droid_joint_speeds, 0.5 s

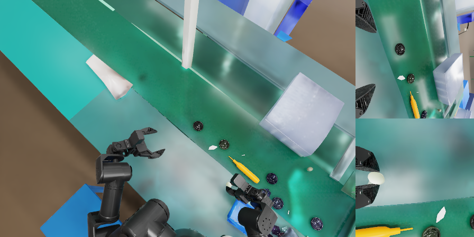R joints -25 -15 54 -109 44 60 82, 354 42 46, 0 41 -91, 100 0 0, 21. L joints 33 8 60 -141 1 46 -77, 269 440 209, 75 -32 -58, -39 -92 1, 92. Camera 131 210 1206, 26 23 -94, 67 -74 0

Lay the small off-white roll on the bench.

[-0.03, -0.03, 0.05, 0.04, -0.15, 0.00, -0.14, 0.91, 0.00, 0.00, 0.00, 0.00, 0.00, 0.00, 0.00, 0.00]
